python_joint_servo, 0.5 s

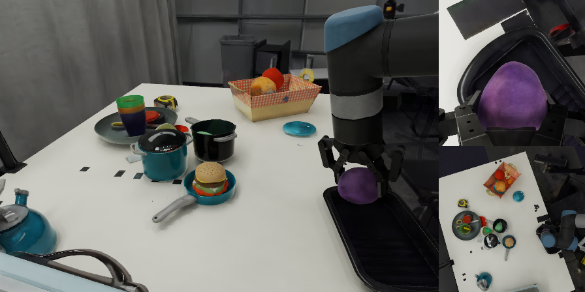R joints -208 -85 134 -127 -99 93, 345 -74 76, -25 -4 -97, -84 51 20, 59. Camera 507 404 403, 19 -85 -49, -98 -21 -1
arm.servo_j([-3.627, -1.487, 2.343, -2.220, -1.729, 1.627])
arm.gripper.move(0.059)

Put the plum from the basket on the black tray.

arm.servo_j([-3.627, -1.426, 2.364, -2.301, -1.729, 1.627])
arm.gripper.move(0.026)
